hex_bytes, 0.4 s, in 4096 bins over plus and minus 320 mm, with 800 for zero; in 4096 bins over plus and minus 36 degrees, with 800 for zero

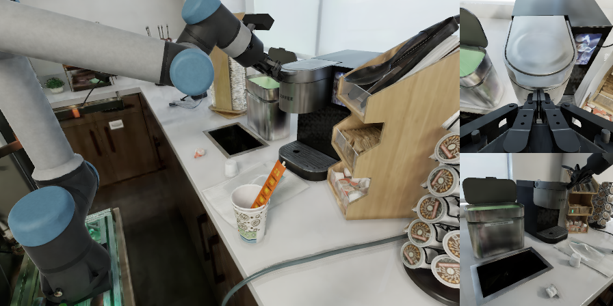R 117 183 728, 64 65 41, 53 1 -85, 1. Camera 497, -4 50 87, 100 9 0

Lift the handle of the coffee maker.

86C8037BB800800800FFF
